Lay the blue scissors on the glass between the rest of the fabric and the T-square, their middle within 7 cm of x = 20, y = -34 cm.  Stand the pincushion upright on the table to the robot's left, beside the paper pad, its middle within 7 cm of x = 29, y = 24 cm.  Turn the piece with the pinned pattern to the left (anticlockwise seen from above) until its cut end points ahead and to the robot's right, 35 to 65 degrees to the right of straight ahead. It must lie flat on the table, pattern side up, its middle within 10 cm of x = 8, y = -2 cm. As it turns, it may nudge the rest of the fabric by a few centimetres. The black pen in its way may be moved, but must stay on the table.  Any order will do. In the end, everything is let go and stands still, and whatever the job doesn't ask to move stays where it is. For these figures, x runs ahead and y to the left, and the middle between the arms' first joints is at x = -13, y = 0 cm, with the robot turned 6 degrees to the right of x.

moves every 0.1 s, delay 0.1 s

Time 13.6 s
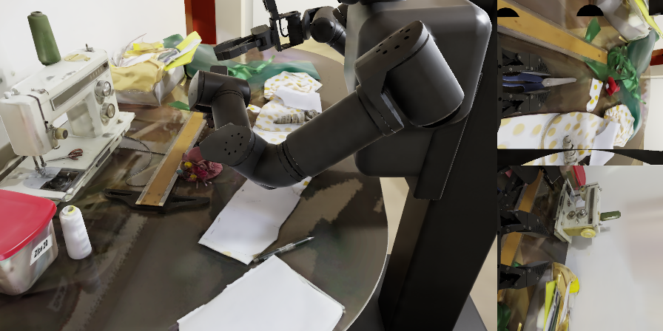C533 R473599562406529481481502598050e611606547 L485648534504571570600500494032e506601410

L499505502501500500525
L499504501501500500525
L500503500500500500522e497496499
L499503499499500500510e496496499
L496502499
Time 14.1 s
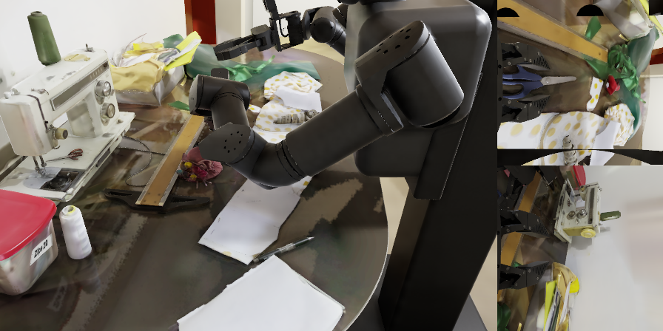C533 R473599562406529481481502598050e611606547 L486649535505571571600499494054e506600409

L498501499
hold
hold
L500492497
L499483494
L495474488
